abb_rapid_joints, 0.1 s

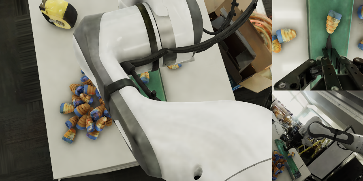R joints 3 47 8 -75 -7 120 5, 732 113 35, -2 0 -100, -11 99 0, 13. Camera 462 148 700, 26 -2 -97, -8 -100 0
MoveAbsJ [3.1,47.0,7.8,-74.8,-6.6,120.2,4.6], vmax, fine, tool0;
g_MoveTo 13.0;

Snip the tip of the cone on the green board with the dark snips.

MoveAbsJ [2.9,46.1,7.9,-76.8,-6.6,121.9,4.6], vmax, fine, tool0;
g_MoveTo 2.4;
